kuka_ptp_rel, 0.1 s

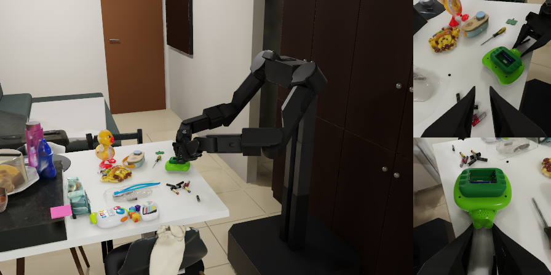R joints -32 19 25 -58 -19 54 24, 520 -111 14, 36 72 -59, 89 -46 -1, 35. L joints 50 -24 -55 64 40 -34 -34, 569 66 95, 39 -61 -69, -89 -43 -12, 26. Camera 1034 1684 820, -32 -88 -34, -94 34 0

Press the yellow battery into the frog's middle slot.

R: GRIP(21.6)
L: PTP_REL {A1 1.81, A2 -1.05, A3 -1.34, A4 -2.99, A5 -3.08, A6 -5.35, A7 5.79}
L: GRIP(27.0)
